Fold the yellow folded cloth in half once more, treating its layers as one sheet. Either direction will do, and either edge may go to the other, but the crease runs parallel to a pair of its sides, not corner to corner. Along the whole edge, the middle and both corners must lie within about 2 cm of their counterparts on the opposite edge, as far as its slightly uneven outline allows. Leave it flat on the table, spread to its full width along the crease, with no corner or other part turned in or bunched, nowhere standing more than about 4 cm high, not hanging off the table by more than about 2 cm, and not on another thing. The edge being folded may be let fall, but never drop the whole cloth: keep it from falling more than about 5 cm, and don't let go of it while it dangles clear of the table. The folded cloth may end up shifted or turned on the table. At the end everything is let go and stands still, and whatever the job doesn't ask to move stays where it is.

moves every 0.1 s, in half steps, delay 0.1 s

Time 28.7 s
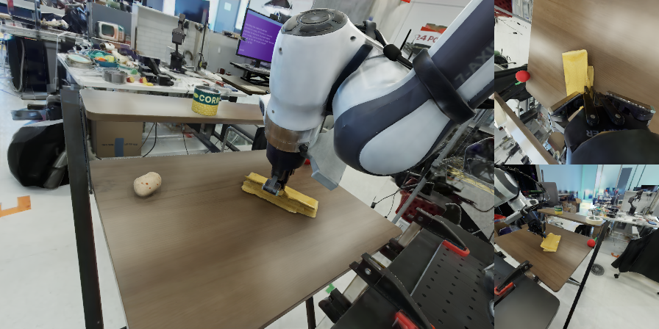C527 R540569363523589540461546420009e575422284

R490500496499498507491
R496502495
R500502496
R505502496
R505502496
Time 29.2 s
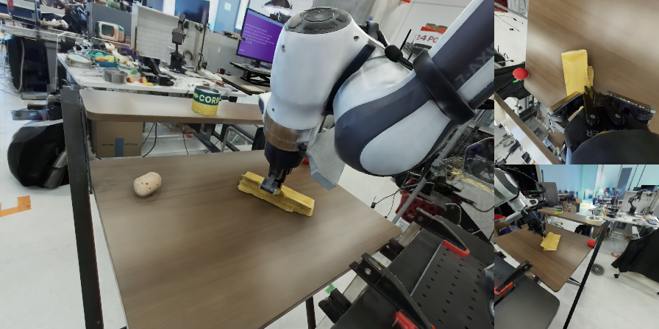C527 R538569363520590540460544420009e575422284

R505500496
R503500497
R500498496
R500498496
R499498496
R499498496
R499498498500500500527
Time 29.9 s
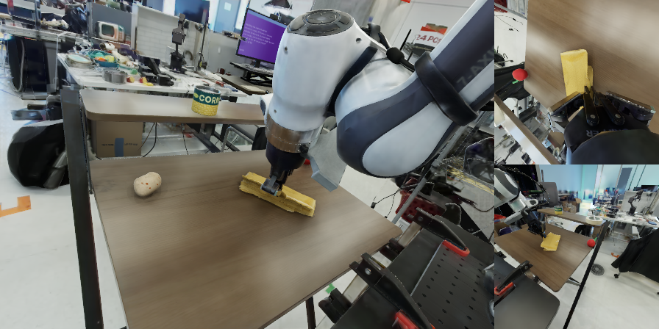C527 R539570363519590539460544420009e575422285

R499498498500500500527
R499498498499500498526
R500496500499500498516
R502496499499500498507
R503496501
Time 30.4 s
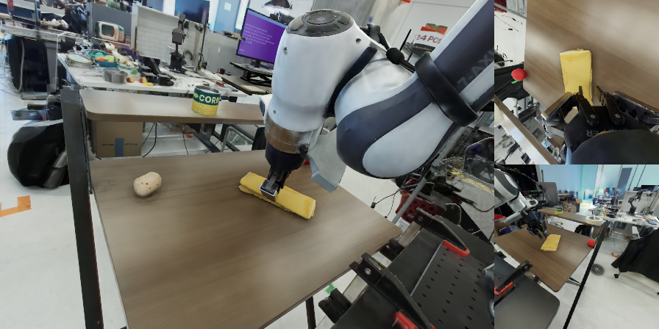C527 R539570363519590539460544419036e575422285

R503496501
R503496501
hold
hold
hold
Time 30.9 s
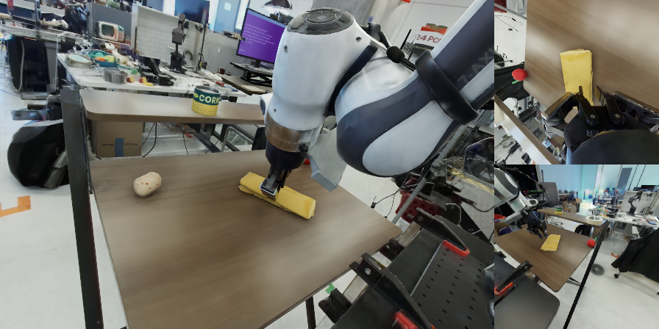C527 R539569363519590539460544420035e575422285

hold
R499470496
R496440495
R494396490
R494362481
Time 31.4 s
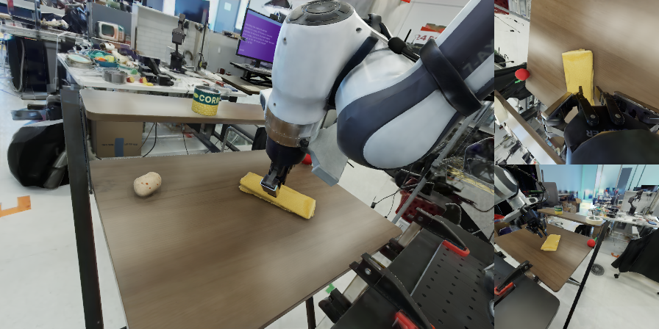C527 R538566363520590539460544420035e577419284

R496346474
R500340468
R505388470
R510438477
R510482483
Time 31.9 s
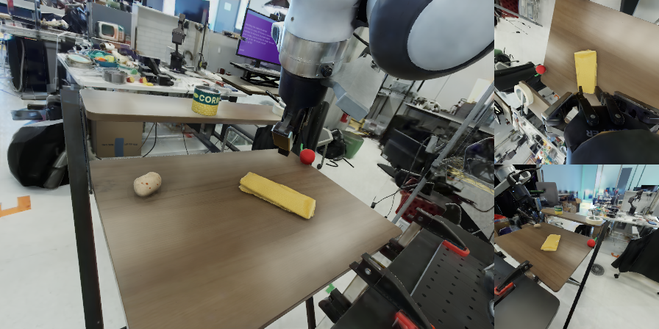C527 R536542362520590540460545420035e588404280

R509506490
R504512494
R499510498
R496506500
R495504504
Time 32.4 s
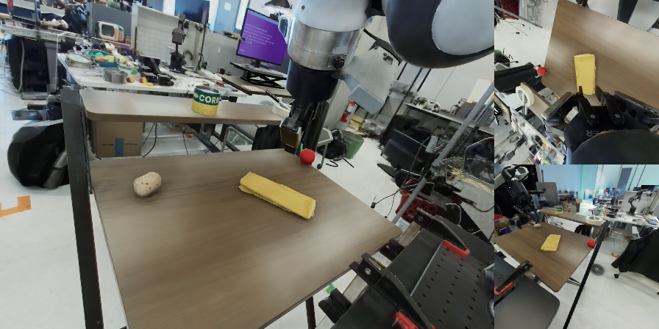C527 R538539359520590538460544419035e591401279

R496504506
R497504508
R496504506
R495502504
R493502505
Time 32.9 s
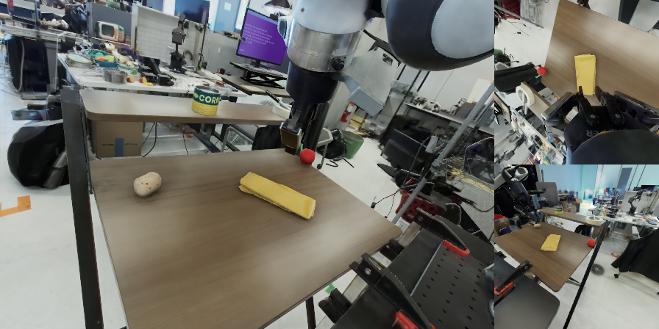C527 R538539359521590539461544419035e591401278

R493500503
R494500502
R496500501
hold
hold
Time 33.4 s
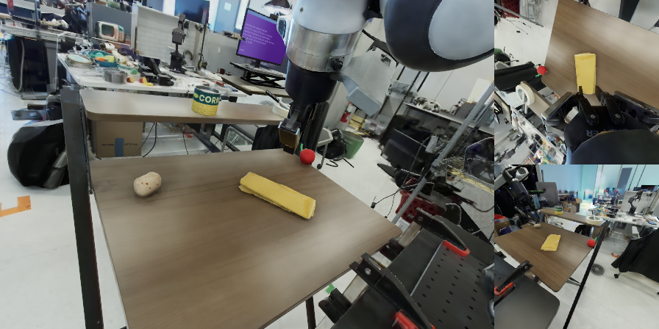C527 R537539360520590539461544419035e590402278

hold
hold
hold
hold
hold
hold
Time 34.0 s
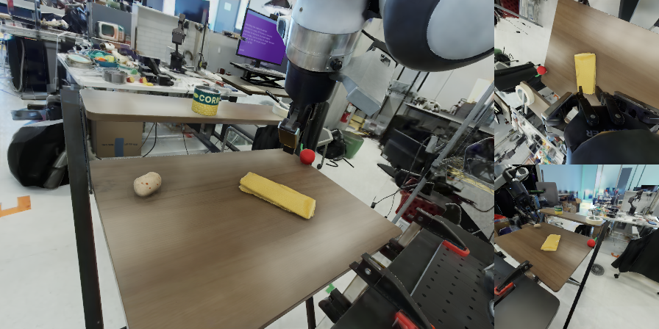C527 R537539360520590539460544419035e590402278

hold
hold
hold
hold
hold
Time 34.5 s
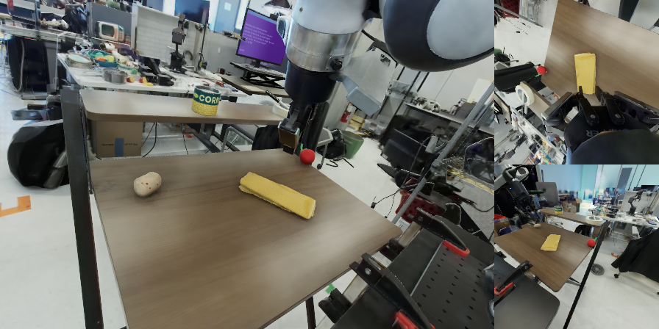C527 R537539360520590539461544419035e590402278

hold
